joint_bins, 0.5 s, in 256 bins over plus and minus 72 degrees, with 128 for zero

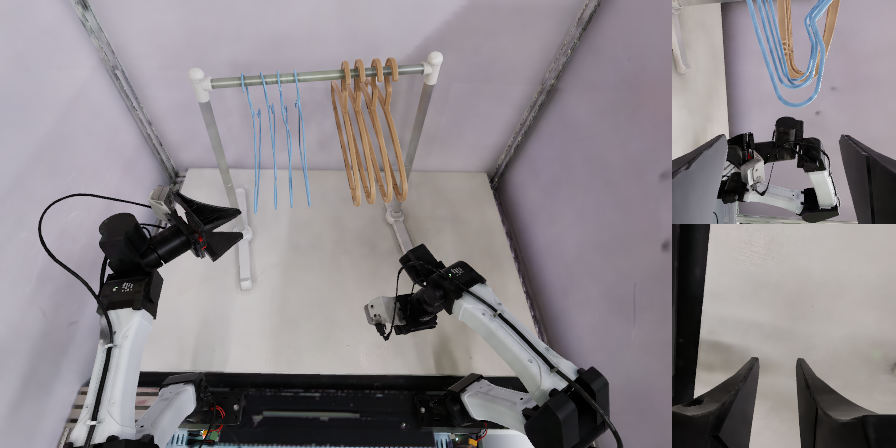R joints 30 70 58 -70 -18 -75, 172 -183 145, -3 34 -94, 96 28 7, 27. L joints 9 56 55 -8 54 -75, 282 196 376, 70 -71 -8, -4 -15 99, 83. Camera -116 -4 958, 57 0 -82, 1 -100 1

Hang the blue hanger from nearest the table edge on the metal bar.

128 128 128 128 128 128 82 128 128 128 128 128 128 246
